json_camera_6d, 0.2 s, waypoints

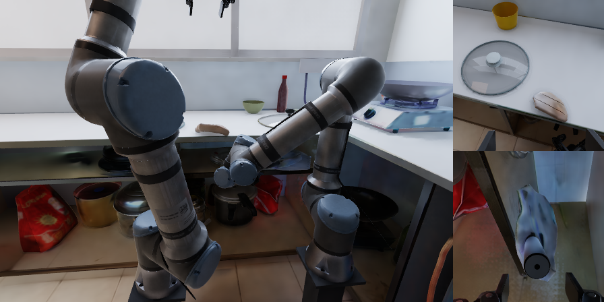R 162 72 1041, 56 -7 83, 13 -98 -17, 60. L -62 -395 663, -23 51 83, 94 -12 33, 88. Camera 935, 0 -94 -35
{"right": {"position": [0.162, 0.072, 1.041], "rotation": [-0.819, -0.204, 0.535, 0.134, -0.977, -0.168], "gripper": 0.060}, "left": {"position": [-0.062, -0.395, 0.663], "rotation": [-0.266, -0.852, 0.451, 0.937, -0.119, 0.328], "gripper": 0.088}}

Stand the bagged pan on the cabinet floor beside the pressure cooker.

{"right": {"position": [0.176, 0.070, 1.061], "rotation": [-0.825, -0.211, 0.525, 0.141, -0.975, -0.170], "gripper": 0.060}, "left": {"position": [-0.062, -0.394, 0.663], "rotation": [-0.274, -0.852, 0.446, 0.933, -0.123, 0.337], "gripper": 0.088}}
